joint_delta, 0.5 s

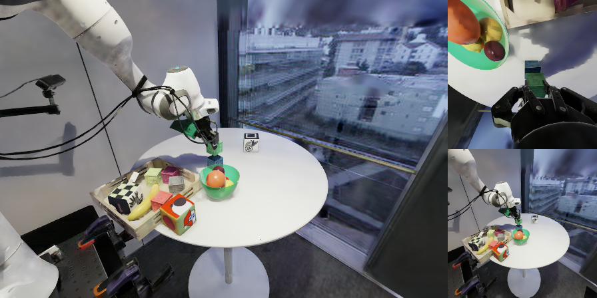R joints 19 22 -12 -124 9 167 0, 654 77 126, 36 2 -93, -3 100 1, 43. Camera 181 -491 502, 61 63 -47, 71 -70 -1

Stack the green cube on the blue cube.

R479532521522516489485460
